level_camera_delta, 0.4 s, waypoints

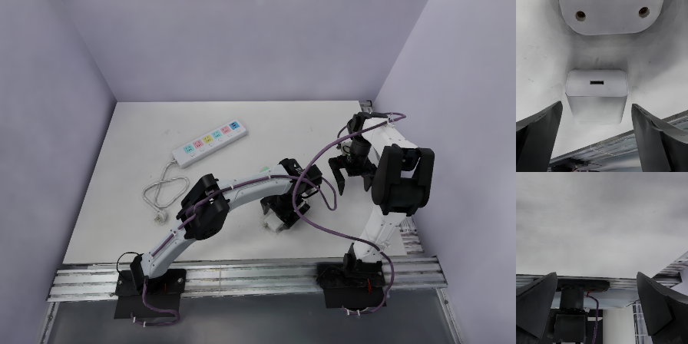R 335 781 401, 4 97 -22, 99 0 16, 87. L 72 825 307, -1 100 -1, 70 0 -72, 77. Camera 857, 1 86 51, 100 -2 0

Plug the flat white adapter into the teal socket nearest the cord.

R500500500500500500500 L499510499500500500501
